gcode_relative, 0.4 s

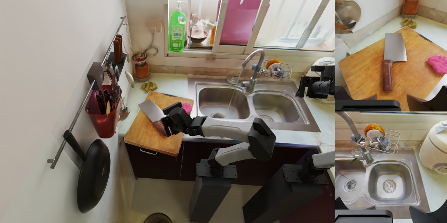R 333 -224 242, 76 -3 -65, -2 -100 2, 73. L 172 453 117, 64 49 -59, 62 -79 1, 63. Camera -446 426 963, 65 5 -75, 7 -100 0

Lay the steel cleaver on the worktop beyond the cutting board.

T2 G91 G1 X30.5 Y33.3 Z-15.8 A5.6 B-5.4 C-0.2 S62.5
